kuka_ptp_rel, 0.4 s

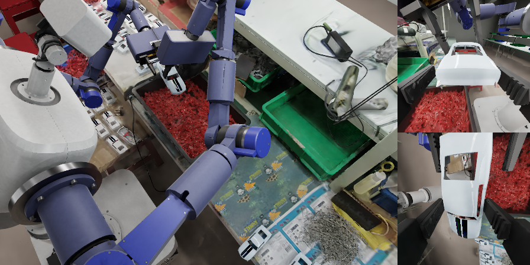R joints 26 105 52 -56 70 125 -16, 407 27 393, -36 19 -91, 91 -12 -39, 49. L joints 8 104 -87 -96 -77 101 39, 410 80 371, -17 -97 -14, -98 16 6, 73. Camera 111 -485 1023, 31 40 -86, 80 -61 1

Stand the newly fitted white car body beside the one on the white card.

R: PTP_REL {A1 5.54, A2 1.70, A3 -5.80, A4 8.01, A5 4.17, A6 -0.36, A7 -1.28}
R: GRIP(37.7)
L: PTP_REL {A1 -3.52, A2 -1.18, A3 3.10, A4 -0.91, A5 2.10, A6 2.02, A7 -4.36}
L: GRIP(73.6)
